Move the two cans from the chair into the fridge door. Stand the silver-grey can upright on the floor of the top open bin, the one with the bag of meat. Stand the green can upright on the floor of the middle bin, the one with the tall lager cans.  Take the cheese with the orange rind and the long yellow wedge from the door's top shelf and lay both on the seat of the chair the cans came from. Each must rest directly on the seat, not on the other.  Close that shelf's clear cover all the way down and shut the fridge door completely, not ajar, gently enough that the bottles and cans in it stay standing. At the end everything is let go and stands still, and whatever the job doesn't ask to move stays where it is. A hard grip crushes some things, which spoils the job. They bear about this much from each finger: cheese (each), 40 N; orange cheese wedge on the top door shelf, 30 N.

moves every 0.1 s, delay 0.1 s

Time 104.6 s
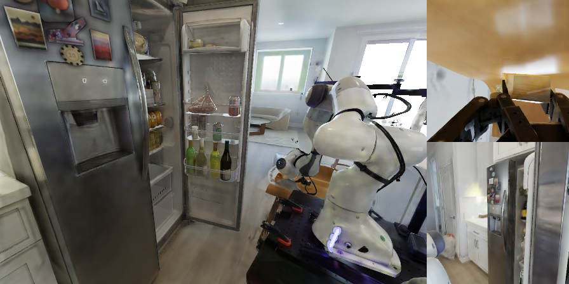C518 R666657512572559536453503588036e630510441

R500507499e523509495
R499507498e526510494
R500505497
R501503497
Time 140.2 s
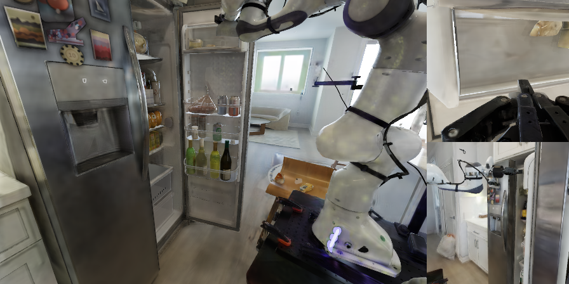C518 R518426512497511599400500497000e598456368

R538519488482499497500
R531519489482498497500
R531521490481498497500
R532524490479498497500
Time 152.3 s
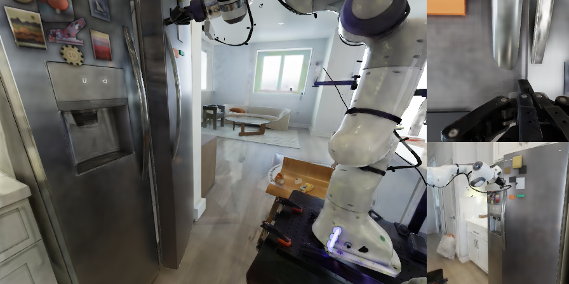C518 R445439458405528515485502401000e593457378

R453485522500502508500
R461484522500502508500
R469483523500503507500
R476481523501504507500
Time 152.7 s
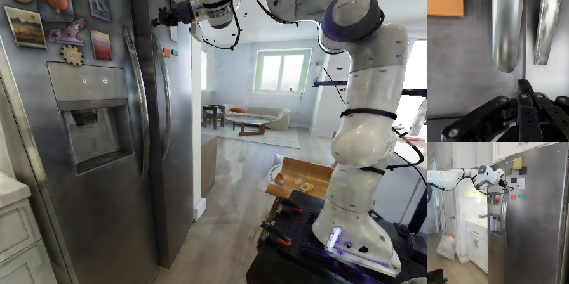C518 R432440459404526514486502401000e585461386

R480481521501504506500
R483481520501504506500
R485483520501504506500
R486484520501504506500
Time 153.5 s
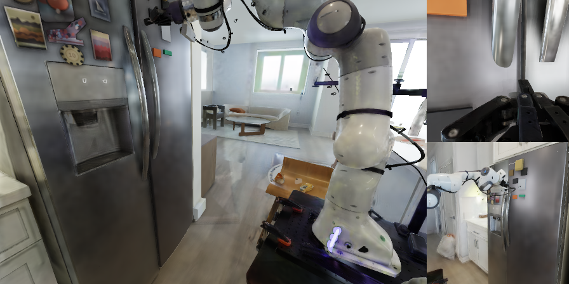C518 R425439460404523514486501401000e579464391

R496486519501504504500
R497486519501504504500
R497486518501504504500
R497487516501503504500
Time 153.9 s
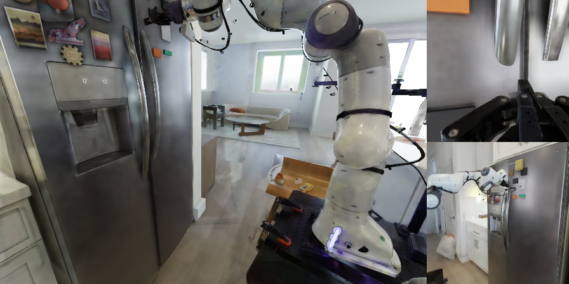C518 R425438462404522516484501401000e578465392

R498489511501502503500
R499491506
R500493502
R501496499
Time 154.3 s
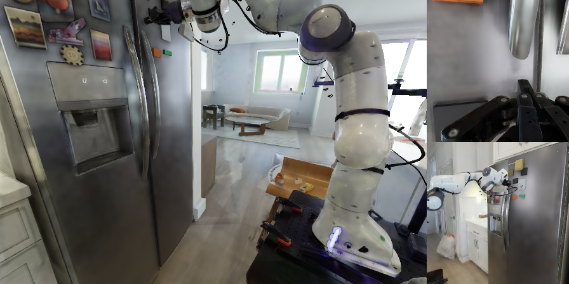C518 R424436465404520518482502402000e576466393

R501499498
R502501498
R502502499
R502502499
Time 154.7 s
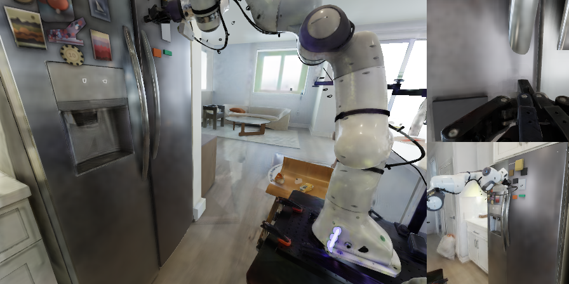C518 R424435464403519518482502402000e576467393

R502502499
R502502499
R502502499
R502502499
R502502499
R502502499
R502502499
R502501499
R502500499
R502500500
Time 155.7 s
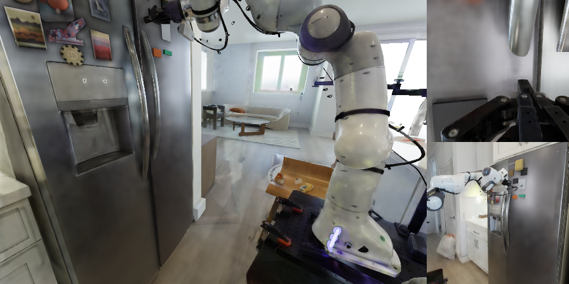C518 R424435464404520518482502402000e576467393

hold
R510497498499500500540
R519495497499500500540
R532490494499500501540
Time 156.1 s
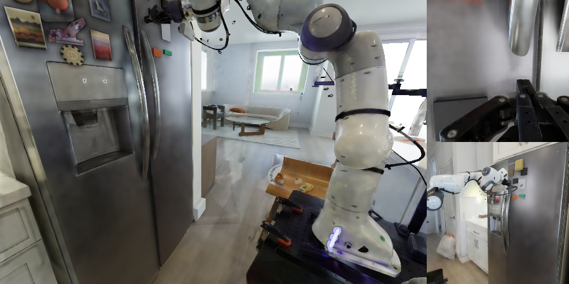C518 R425435465404520519481502402012e578465392

R540488490500499501540
R541489487501498500540
R534494485501498499540
R528498485501497498540
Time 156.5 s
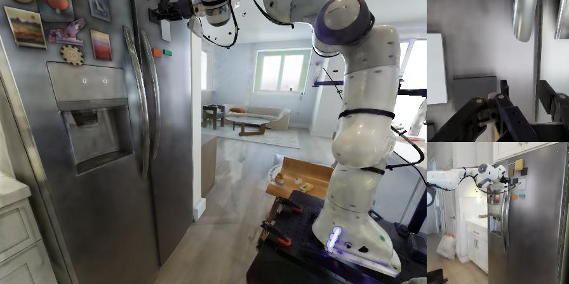C518 R437430464404518520479501402049e585461387

R522500486500497498539
R518500488500497498530
R515499489500497499521
R512499490501496499511
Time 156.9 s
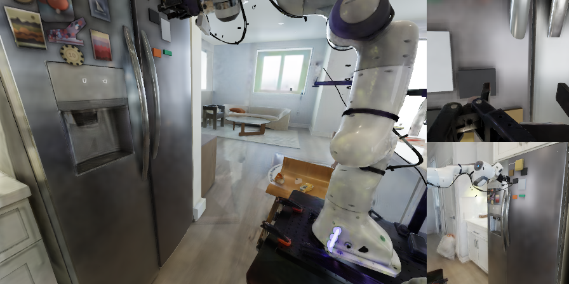C518 R443429462404519521479501402086e590458381

R510499491501496499500
R509498492501496499500
R509497492501496500500
R508496492501496500500
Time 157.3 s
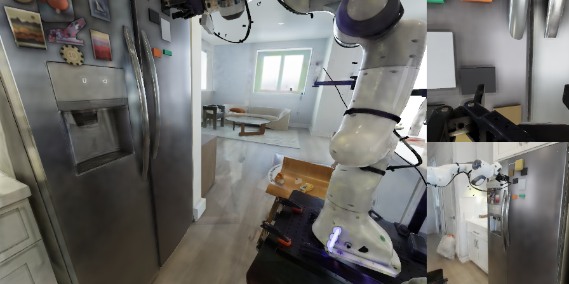C518 R447429462404520521479501402088e593457379

R505497492501496500500
R502498493501496500500
R500498493500496500500
R498499494500496500500
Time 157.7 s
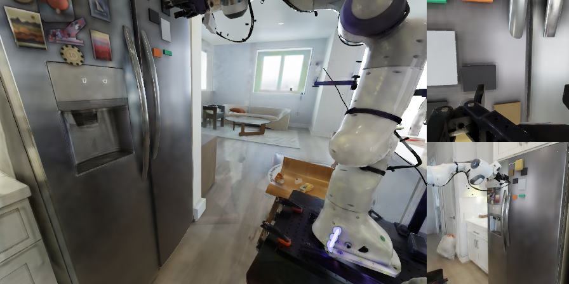C518 R449429461404520521479501402088e594457377

R498498494500496500500
R497498494501496500500
R498497495501497501500
R498496497
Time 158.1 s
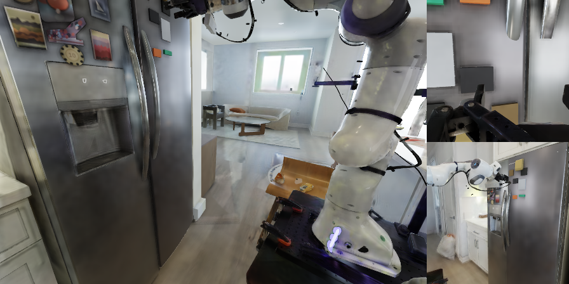C518 R449429460404520519481501402088e594457377

R498497498
R498498499
R498498500
R498498500
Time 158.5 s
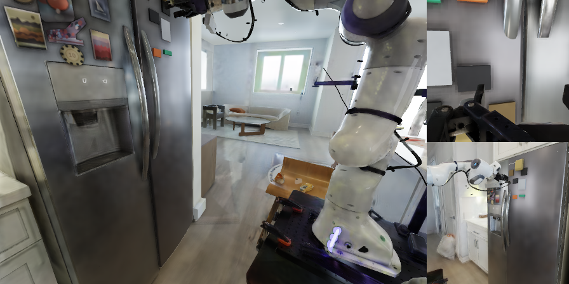C518 R449429460404519518482502402088e595457377

R498498501
R498498501
R498499501
R498500501
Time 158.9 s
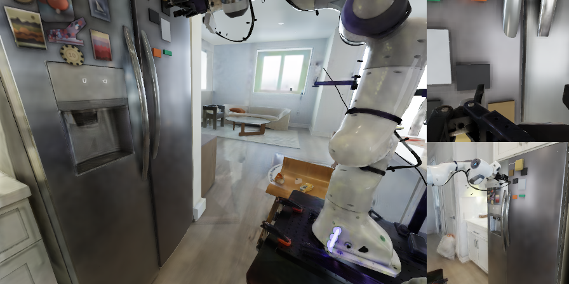C518 R449428459404519518482502402088e594457377

R498500502
R499500502
R499500502
hold
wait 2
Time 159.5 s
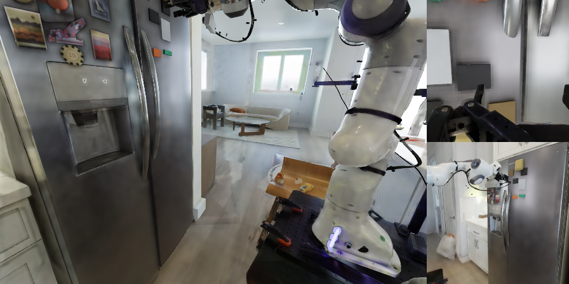C518 R448428460403519518482501402088e594457377

hold
hold
hold
hold
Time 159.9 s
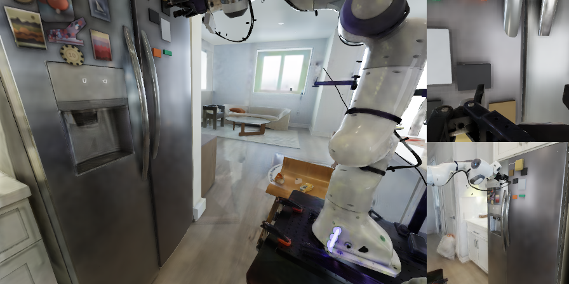C518 R448428460403519518482501402088e594457377

hold
hold
hold
hold
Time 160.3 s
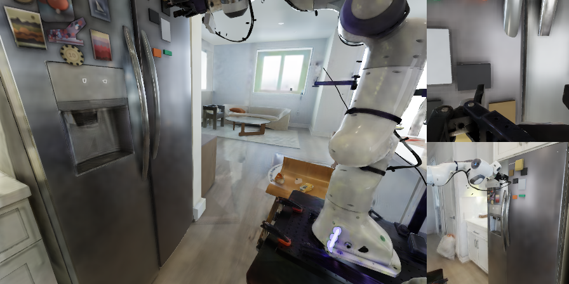C518 R448428460403519518482501402088e594457377

hold
hold
hold
hold
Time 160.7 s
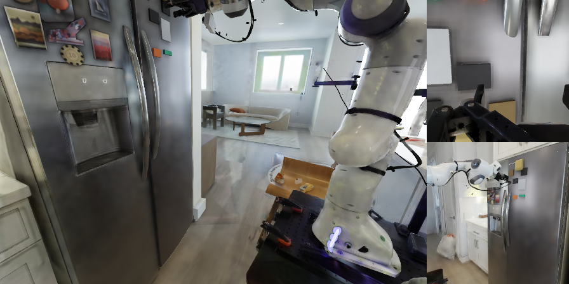C518 R448428460403519518482501402088e594457377

done
